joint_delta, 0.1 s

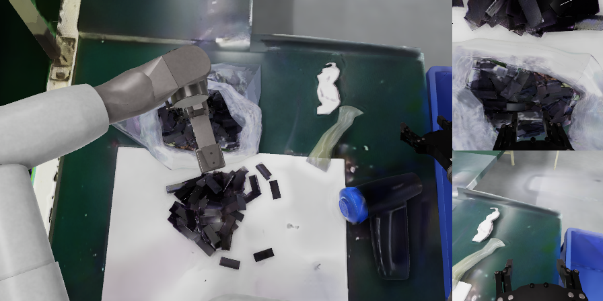R joints -8 21 22 -116 -3 53 43, 466 -341 107, 78 21 -59, 25 -97 -2, 70. L joints -100 21 125 -78 0 -15 -58, 489 122 48, 11 5 -99, -34 94 1, 39. Camera 104 36 1051, 30 1 -96, 4 -100 0

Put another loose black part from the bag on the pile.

L480509493484489497486492
